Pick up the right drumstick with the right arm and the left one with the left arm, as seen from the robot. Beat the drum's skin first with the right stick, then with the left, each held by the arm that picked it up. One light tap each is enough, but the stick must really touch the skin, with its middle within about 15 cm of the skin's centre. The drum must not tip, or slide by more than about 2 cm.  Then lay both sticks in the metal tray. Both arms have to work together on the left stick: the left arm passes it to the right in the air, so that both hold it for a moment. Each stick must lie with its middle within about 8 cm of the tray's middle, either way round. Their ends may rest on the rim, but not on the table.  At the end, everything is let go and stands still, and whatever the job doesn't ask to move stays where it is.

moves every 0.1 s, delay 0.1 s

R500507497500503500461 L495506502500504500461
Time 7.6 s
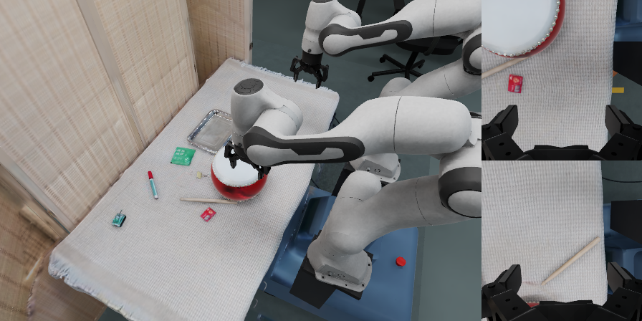C552 R563702502501600499588499452085e667618445 L504703390501600499589499455085e607618336

R500514494500506500461 L489513505500508500461
R499523491500508500465 L481521508500511500464
R499526490501510501474 L478524510500513500473
R499527490501511501484 L477524510500513500482
R500527489500511500494 L478523510500513500491
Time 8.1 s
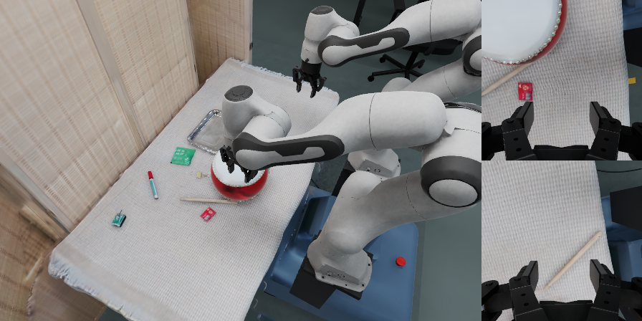C552 R563712498501600499580499440049e666618444 L497712393501600499579499439051e598614340

R500527489500510500500 L477524509500514500500
R499527490500510500500 L477523509500514500500
R498527490501511501500 L477524510500514500500
R499527490500511500500 L478524510500514500500
R499527490500510500500 L478524510500513500500
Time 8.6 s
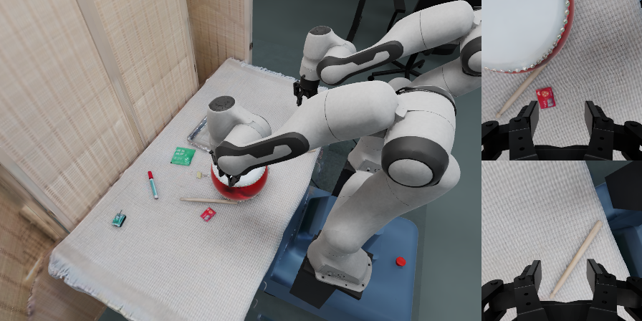C552 R564725492500600499567499425046e663617444 L486724398501600499561499421046e581611348

R499527489500510500500 L477524509501513500500
R498527490501511501500 L477524510501514500500
R499527489501511500500 L478524511501514500500
R499527489500510500500 L478524511500514500500
R498527488500510500500 L478524511500513500500
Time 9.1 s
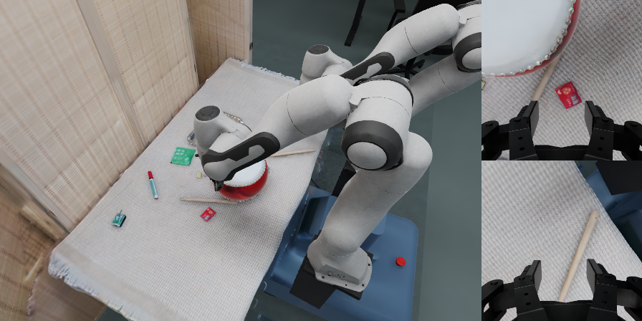C552 R564739487501600500551499414046e656615446 L475736402500600499538499408046e565612357

R498527488500511501500 L478524510500513500500
R499527488501511501500 L478524510501514500500
R499526489500510501500 L479523510501513500500
R499523490500509500500 L480521509501511500500
R498515494500505500500 L487513505500507500500
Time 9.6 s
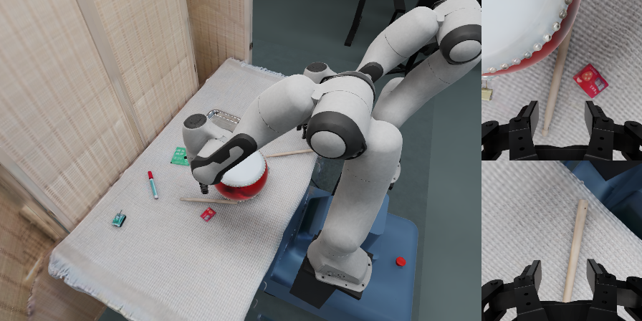C552 R564753481500600500533500406046e645612450 L464749407500600499514500401046e551616367

R498512495501504500500 L490510505500506500500
R499511496500505500500 L491510505500506500500
R500513495500505500500 L489513505500506500500
R499511497500504500500 L490511504501505499500
R499508497500503500500 L493507503501504500500
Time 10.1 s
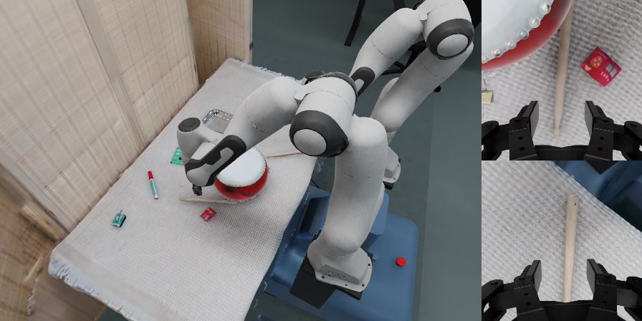C552 R564759478500600500525500403046e636611454 L459755409500600499503499400046e544620371

R500507497500503500500 L494505502500503500500
R499506498 L495507503500503500500
R499506497500502500500 L494507503500503500500
R499507498500503500500 L494506502500503500500
R499506498 L496505502
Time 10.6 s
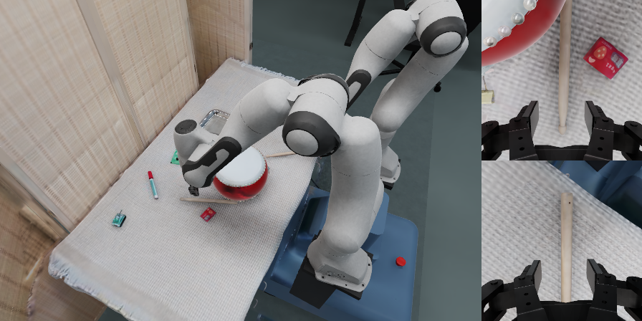C552 R564762477501600500520500402046e632611455 L456757410500600500497500400046e540622372

R499503499 L497503502
L499502501
hold
hold
R499509499 L499514499
R499517498 L499526498
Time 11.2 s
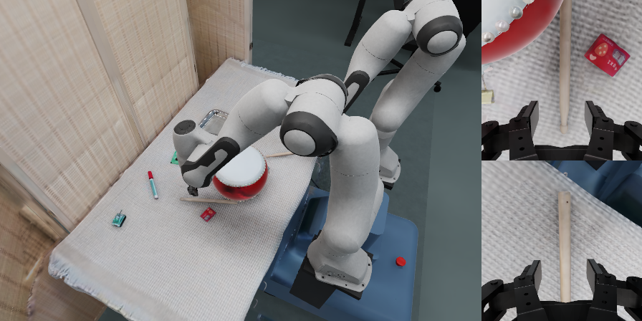C552 R564764476500600500519500402046e629611457 L455758411500600499496499400046e539623373

R499516499 L499524499
R498513500 L499517500
R498511500 L499511501
R499514499 L499516499
R499512500 L499517500
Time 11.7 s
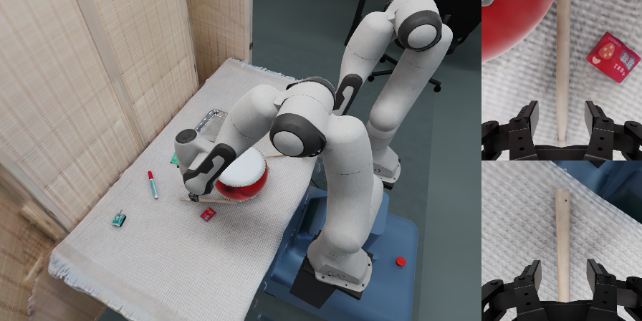C552 R564771476501600500519500402046e619612463 L455768410500600499496499400046e534627376

R499505501 L499508501
R499504500 L499504501
R499504500 L499506500
R500506500 L500509500
R500506500 L499509501
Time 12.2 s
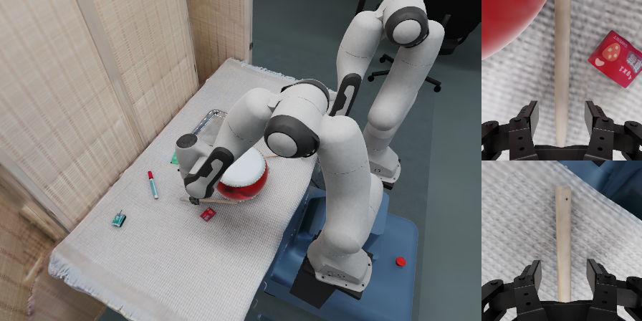C552 R564774476501600500519500402046e614614469 L455773409500600499496499400046e532629377

R499505500 L499507501
R499504499 L499506500
R499502500500500500460 L500504500501500500460
R500501500500500500460 L500502501501500500460
R500501500500500500460 L500501501500500500460
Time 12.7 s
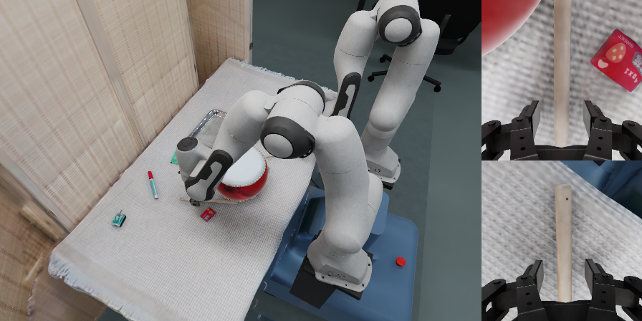C552 R564776476501600500519500402037e611615472 L455776410500600500496500400039e530631378

R500501500500500500467 L500501500500500500466
R500501499500500500477 L500501500500500500475
R499501499500500500485 L500501500500500500484
R500501499500500500485 L500501500500500500485
R500501500500500500485 L500501500500500500485
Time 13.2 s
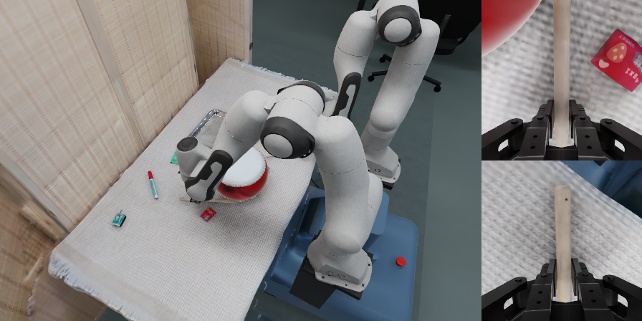C552 R564776476500600500519500402015e611615472 L455776410500600500496500400015e530631378

L500501500500500500485
hold
R497492501 L500495494
R494484502 L499489487
R493475504 L500482483
